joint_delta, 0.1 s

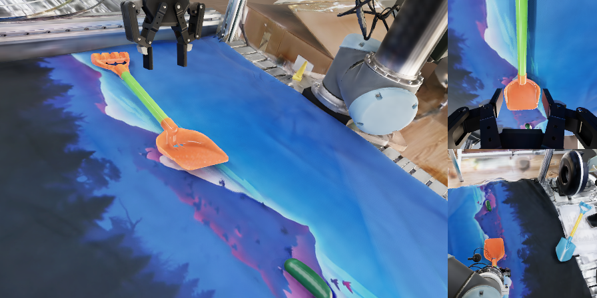R joints -43 -87 100 -91 -73 54, 448 -143 121, 4 35 -94, -99 14 0, 60. Camera 837 286 430, -66 -44 -62, -70 66 27

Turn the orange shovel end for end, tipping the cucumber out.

R497492459547500497501
